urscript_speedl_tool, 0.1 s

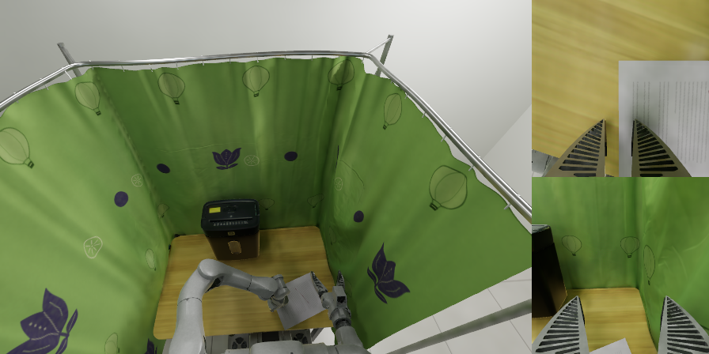R 270 1087 421, -3 38 93, 100 0 3, 119. L 47 1396 357, 0 100 0, 92 0 39, 39. Camera 1428, -1 72 69, 100 1 0

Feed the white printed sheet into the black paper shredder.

speedl(in_tool([0.000, 0.000, 0.000, 0.00, 0.00, 0.00]), a=5) # right
rq_move(2) # right
speedl(in_tool([-0.006, 0.010, 0.015, 0.00, 0.00, 0.00]), a=5) # left
rq_move(170) # left
